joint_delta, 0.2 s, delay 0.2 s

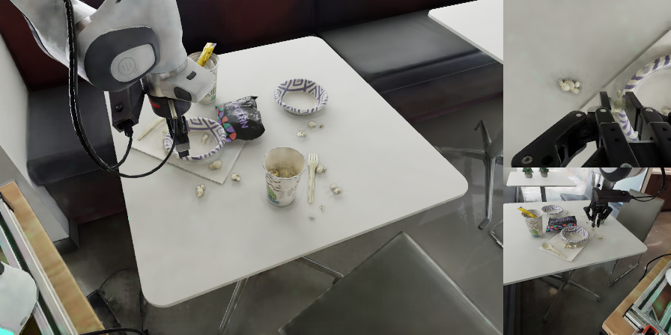R joints 18 4 -10 -153 1 159 30, 421 54 102, 2 0 -100, 39 92 1, 22. Camera 185 -433 637, 44 49 -75, 75 -66 0

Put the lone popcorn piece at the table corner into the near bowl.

R554666539638546515678501
